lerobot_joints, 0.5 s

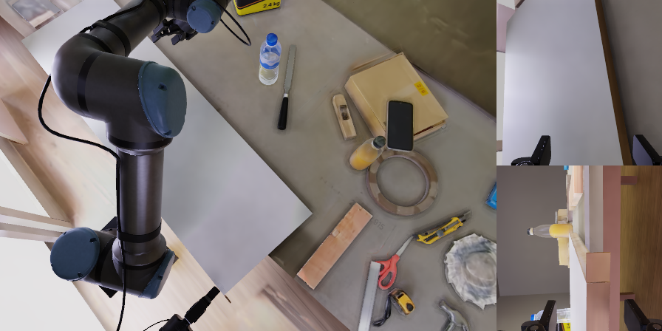R joints 46 -126 -135 -93 47 266, 128 15 18, 99 -4 -9, -9 1 -100, 63. L joints -62 -134 -73 -83 134 -48, 576 661 94, -51 52 -69, 71 -19 -68, 74. Camera 244 -3 981, 22 19 -96, 67 -75 0
{"right_j1.pos": 45.6, "right_j2.pos": -126.0, "right_j3.pos": -134.7, "right_j4.pos": -93.2, "right_j5.pos": 46.5, "right_j6.pos": 265.7, "right_grip.pos": 72, "left_j1.pos": -62.3, "left_j2.pos": -133.9, "left_j3.pos": -72.6, "left_j4.pos": -82.8, "left_j5.pos": 133.7, "left_j6.pos": -47.7, "left_grip.pos": 85}

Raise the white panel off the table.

{"right_j1.pos": 42.4, "right_j2.pos": -131.8, "right_j3.pos": -133.9, "right_j4.pos": -96.1, "right_j5.pos": 43.2, "right_j6.pos": 271.1, "right_grip.pos": 22, "left_j1.pos": -62.3, "left_j2.pos": -133.9, "left_j3.pos": -72.6, "left_j4.pos": -82.8, "left_j5.pos": 133.7, "left_j6.pos": -47.7, "left_grip.pos": 85}
